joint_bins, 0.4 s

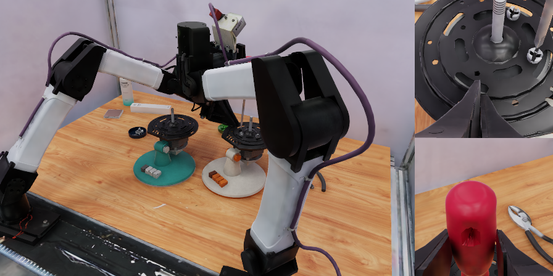R joints 47 84 63 22 77 1, 365 -153 321, 87 -49 -1, -49 -87 -1, 28. L joints -32 131 103 -1 63 27, 409 -116 154, -13 -97 -22, -99 13 0, 0. Camera -369 -308 585, 81 28 -52, 33 -94 1

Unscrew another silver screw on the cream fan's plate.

128 130 129 126 130 129 0 128 128 128 128 128 128 0
